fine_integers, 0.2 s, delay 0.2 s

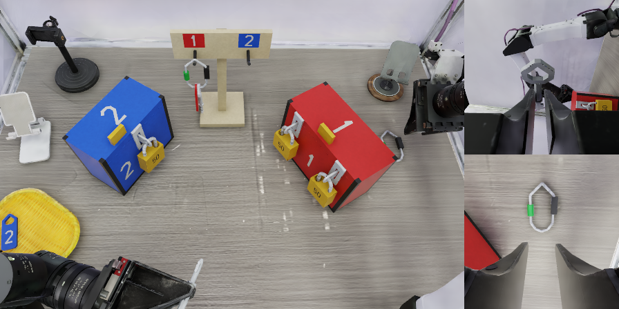R 401 -411 115, 44 4 -90, 4 -100 -3, 31. L 56 52 278, -34 -93 12, -4 -11 -99, 10. Camera 5 0 720, 48 -2 -88, -1 -100 2
40147,-41088,11487,-30253,-465,-7065,3057,5597,5175,27833,-3422,-18950,21395,1015

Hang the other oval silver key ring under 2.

40826,-42622,7194,-30622,-400,-6554,2985,5598,5174,27828,-3412,-18953,21388,0
